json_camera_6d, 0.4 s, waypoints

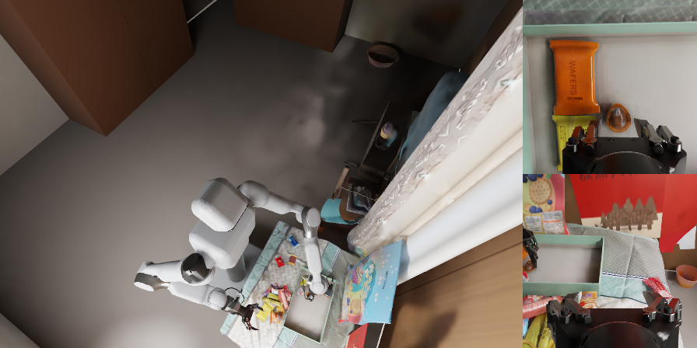R 5 786 1510, 77 55 33, -35 79 -51, 88. L 293 730 1712, -1 54 84, -39 77 -50, 47. Camera 1858, 0 -54 -84
{"right": {"position": [0.005, 0.786, 1.510], "rotation": [0.541, -0.277, -0.794, -0.348, 0.786, -0.511], "gripper": 0.088}, "left": {"position": [0.293, 0.730, 1.712], "rotation": [0.920, 0.334, -0.206, -0.393, 0.770, -0.504], "gripper": 0.047}}

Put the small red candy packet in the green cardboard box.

{"right": {"position": [0.005, 0.786, 1.510], "rotation": [0.541, -0.277, -0.794, -0.348, 0.786, -0.511], "gripper": 0.088}, "left": {"position": [0.291, 0.697, 1.669], "rotation": [0.912, 0.345, -0.220, -0.409, 0.766, -0.495], "gripper": 0.048}}
